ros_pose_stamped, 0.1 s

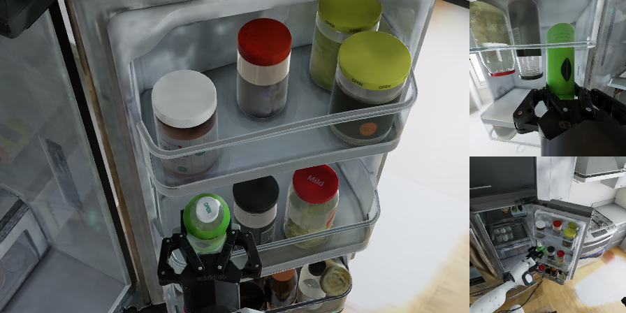R 417 -288 487, 61 -79 -2, 79 61 5, 57. Camera 128 88 1329, 30 -47 -83, -84 -54 0
pose: {position: {x: 0.4173, y: -0.2876, z: 0.4874}, orientation: {x: 0.329, y: 0.634, z: -0.293, w: 0.636}}
gripper: {position: 0.0574}

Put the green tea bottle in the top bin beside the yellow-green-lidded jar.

pose: {position: {x: 0.3939, y: -0.2616, z: 0.5488}, orientation: {x: 0.320, y: 0.604, z: -0.300, w: 0.665}}
gripper: {position: 0.0171}
